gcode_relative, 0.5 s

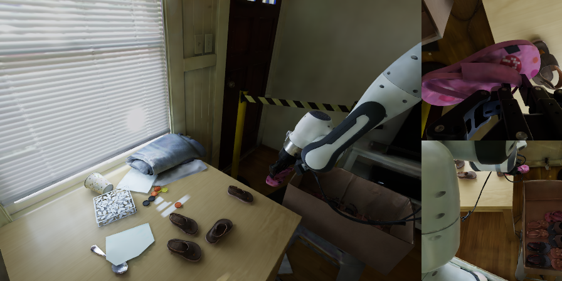R 630 84 155, 30 9 -95, -3 100 8, 18. Camera 176 702 754, 73 -45 -52, -51 -86 3

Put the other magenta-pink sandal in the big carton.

G91 G1 X-14.9 Y-53.6 Z-0.1 A-0.5 B0.2 C1.3 S0.4
